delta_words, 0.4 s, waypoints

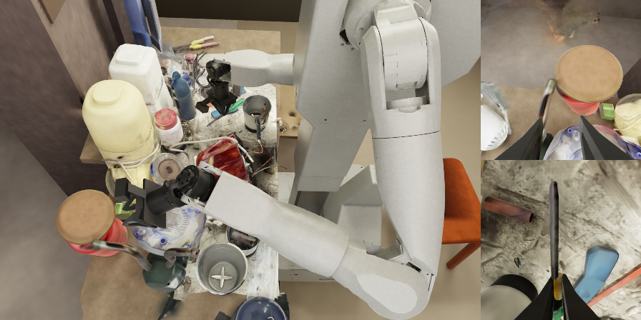R -65 1082 913, 4 99 -10, -67 10 74, 8. L -262 797 360, -82 57 -9, -11 0 99, 36. Camera 1152, 0 84 54, 100 0 0

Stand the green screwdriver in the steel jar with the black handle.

R left 1 up 2 tipleft 1 close 8 L right 0 open 1
